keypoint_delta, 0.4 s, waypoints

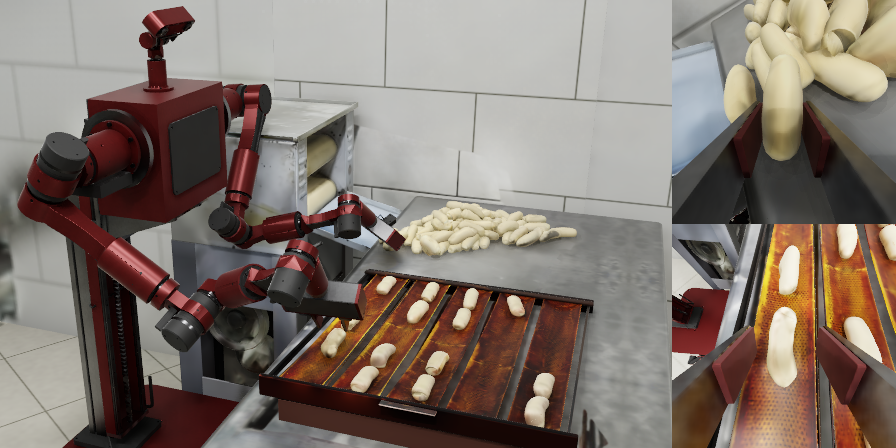R -7 741 1453, 18 78 61, 96 -1 -27, 49. L 160 828 2138, 44 62 65, 66 27 -71, 29. Camera 860, 0 34 94, 100 0 0

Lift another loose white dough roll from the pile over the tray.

R500503500502498500493500503 L502440476498498503504501497
